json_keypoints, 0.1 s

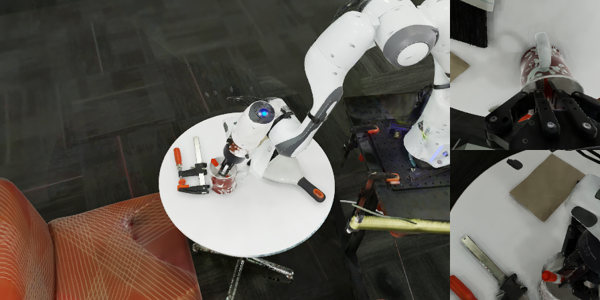R 687 11 68, 29 -17 -94, 50 86 0, 16. Camera 758 829 1173, -6 -63 -77, -99 10 -1
{"arm": {"points": [652.1, 32.3, 180.6, 678.2, -4.3, 67.9, 696.5, 27.0, 67.8]}}

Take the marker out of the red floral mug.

{"arm": {"points": [659.3, 28.8, 228.8, 688.6, -0.9, 115.8, 698.8, 16.3, 115.7]}}
